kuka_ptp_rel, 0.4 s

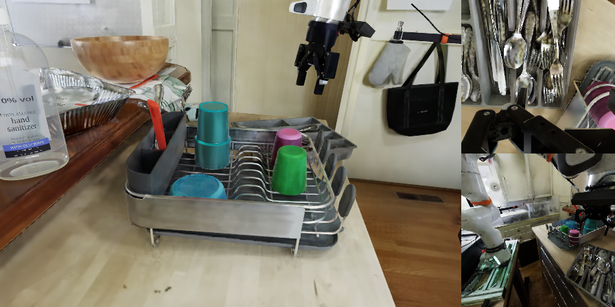R joints -8 3 -13 -121 7 127 -66, 539 -182 205, 8 6 -99, -66 76 -1, 82. Camera 422 630 405, 33 -83 -44, -92 -39 4

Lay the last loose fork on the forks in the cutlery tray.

PTP_REL {A1 0.59, A2 0.16, A3 -0.64, A4 -0.01, A5 0.24, A6 0.20, A7 -0.53}
GRIP(85.2)
